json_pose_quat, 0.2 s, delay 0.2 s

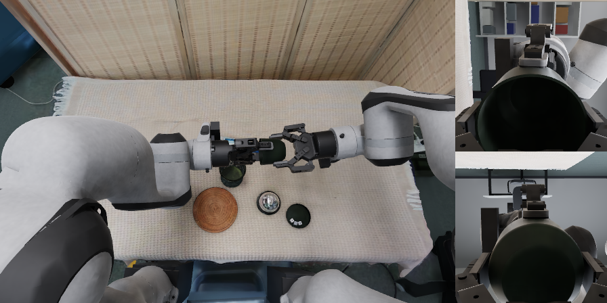R 397 -108 243, -14 98 -12, -99 -14 0, 69. L 394 -86 241, 10 -100 -1, 1 -1 100, 72. Camera 133 3 876, 37 3 -93, 6 -100 -1
{"right": {"position": [0.397, -0.108, 0.243], "rotation": [0.436, -0.565, 0.490, 0.501], "gripper": 0.069}, "left": {"position": [0.394, -0.086, 0.241], "rotation": [0.703, 0.710, 0.036, 0.032], "gripper": 0.072}}

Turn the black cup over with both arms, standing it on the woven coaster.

{"right": {"position": [0.397, -0.108, 0.242], "rotation": [0.435, -0.566, 0.492, 0.499], "gripper": 0.034}, "left": {"position": [0.394, -0.087, 0.244], "rotation": [0.706, 0.707, 0.036, 0.033], "gripper": 0.032}}
